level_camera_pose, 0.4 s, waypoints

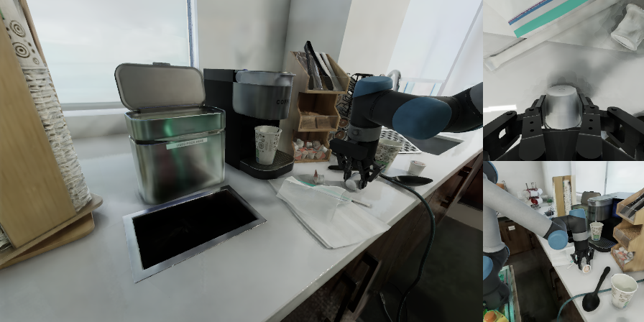R 374 295 529, 21 97 12, -51 0 86, 38. Camera 324, 2 42 91, 100 -5 0
R593574382521597512449500586038

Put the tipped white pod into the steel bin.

R593571382521597512449500586000
